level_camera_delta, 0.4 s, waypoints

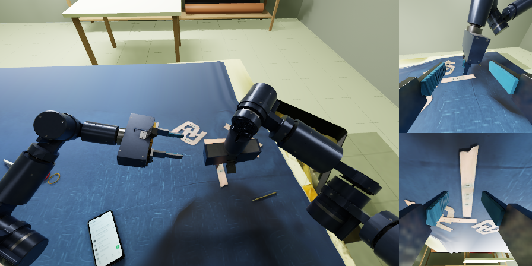R 93 590 367, -3 97 25, -99 0 -14, 50. L -60 462 354, 97 25 1, 1 1 -100, 71. Base. Head 0 49. Camera 652, 0 75 66, 100 -1 0

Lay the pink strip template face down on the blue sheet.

R501494497500500500501 L500500500500500500499 B500500500
